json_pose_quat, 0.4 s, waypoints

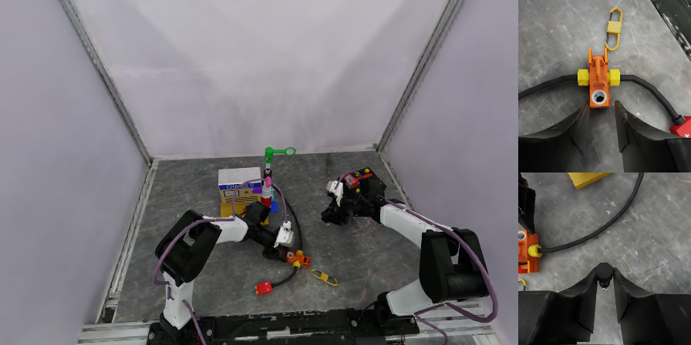R 335 -190 104, 36 76 -54, 90 -43 -1, 21. L 220 -37 37, -34 -82 -45, -93 38 2, 36. Camera -123 67 893, 65 -2 -76, -5 -100 -2
{"right": {"position": [0.335, -0.190, 0.104], "rotation": [0.258, -0.744, -0.465, -0.404], "gripper": 0.021}, "left": {"position": [0.220, -0.037, 0.037], "rotation": [0.437, 0.479, -0.705, 0.286], "gripper": 0.036}}

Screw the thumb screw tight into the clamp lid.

{"right": {"position": [0.332, -0.183, 0.106], "rotation": [0.256, -0.742, -0.465, -0.409], "gripper": 0.000}, "left": {"position": [0.238, 0.022, 0.082], "rotation": [0.423, 0.516, -0.656, 0.352]}}
